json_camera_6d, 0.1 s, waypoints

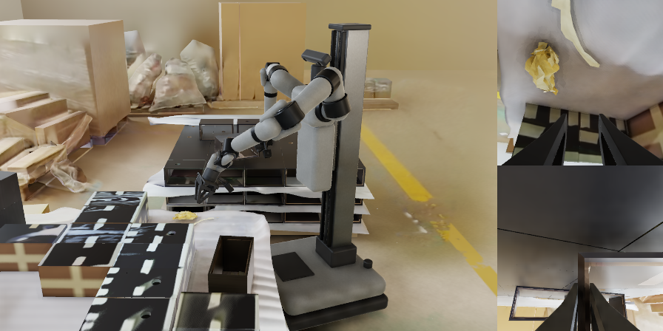R 56 -84 2576, -20 55 81, -94 13 -32, 9. L -193 130 1815, -45 87 18, 34 36 -87, 27. Camera 851, 0 -94 -34
{"right": {"position": [0.056, -0.084, 2.576], "rotation": [0.282, 0.825, -0.489, -0.939, 0.134, -0.316], "gripper": 0.009}, "left": {"position": [-0.193, 0.130, 1.815], "rotation": [0.823, 0.332, 0.461, 0.341, 0.361, -0.868], "gripper": 0.027}}

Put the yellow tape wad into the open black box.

{"right": {"position": [0.051, -0.053, 2.589], "rotation": [0.285, 0.821, -0.495, -0.936, 0.128, -0.327], "gripper": 0.000}, "left": {"position": [-0.199, 0.133, 1.841], "rotation": [0.833, 0.345, 0.433, 0.316, 0.346, -0.883], "gripper": 0.029}}
